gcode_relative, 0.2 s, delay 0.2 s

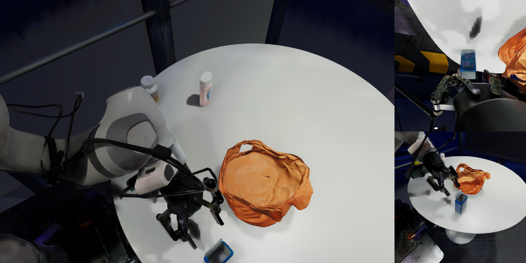R 391 -193 109, 6 -76 -65, 99 11 -4, 72. Camera 286 -314 770, 30 44 -85, 83 -55 0

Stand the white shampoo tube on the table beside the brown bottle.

G91 G1 X30.8 Y47.2 Z4.1 A3.1 B4.9 C13.5 S72.1
